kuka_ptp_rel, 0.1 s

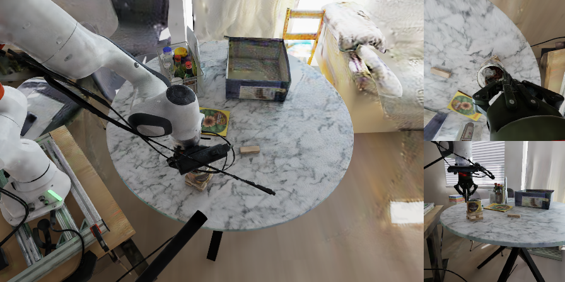R joints -32 6 -4 -140 4 146 -118, 392 -283 110, 0 1 -100, -98 20 0, 8. Camera 131 -729 942, 38 47 -80, 78 -63 0

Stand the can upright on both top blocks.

PTP_REL {A1 0.00, A2 0.00, A3 -0.01, A4 -0.01, A5 0.06, A6 0.06, A7 0.02}
GRIP(3.0)
